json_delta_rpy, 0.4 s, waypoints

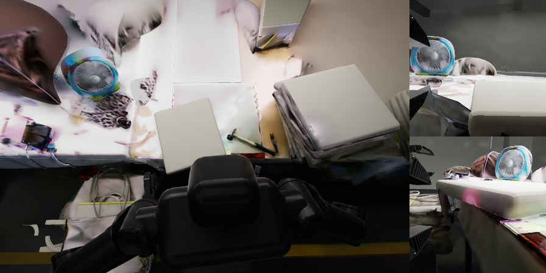R 181 -50 17, 49 84 -21, -3 -23 -97, 55. L 218 288 93, 100 4 -1, -1 -1 -100, 59. Camera 13 43 1080, 35 -4 -94, -11 -99 0

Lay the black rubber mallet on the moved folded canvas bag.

{"right": {"position": {"x": -26.6, "y": -48.8, "z": 26.3}, "rotation": {"roll": -14.6, "pitch": 0.5, "yaw": 4.8}}, "left": {"position": {"x": 2.3, "y": 2.6, "z": 2.8}, "rotation": {"roll": 0.1, "pitch": -0.3, "yaw": 0.4}}}
